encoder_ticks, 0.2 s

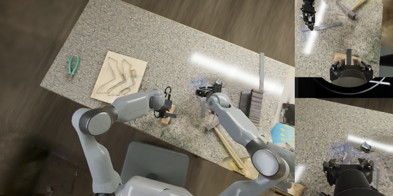R joints 61 63 -114 86 152 -27 25, 650 -150 51, 44 9 -89, 20 -98 0, 89. L joints 111 70 -64 -98 -84 22 35, 453 35 59, 2 -34 -94, -100 -3 0, 33. Camera 195 94 1372, 24 6 -97, 25 -97 0
2742,2766,755,3029,3781,1737,2335,89,3315,2850,1317,928,1087,2295,2442,33

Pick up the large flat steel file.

2740,2767,754,3028,3781,1737,2335,86,3315,2850,1317,928,1087,2295,2442,30
